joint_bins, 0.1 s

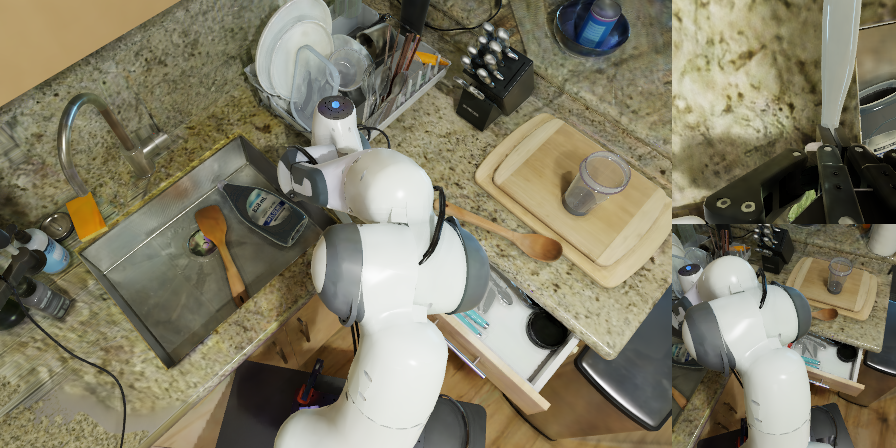R joints -12 30 27 -113 -15 142 -20, 601 163 23, 2 7 -100, -68 73 4, 6. Camera 1 32 1081, 44 8 -90, 18 -98 0

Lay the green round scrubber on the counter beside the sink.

128 128 128 128 128 128 128 0
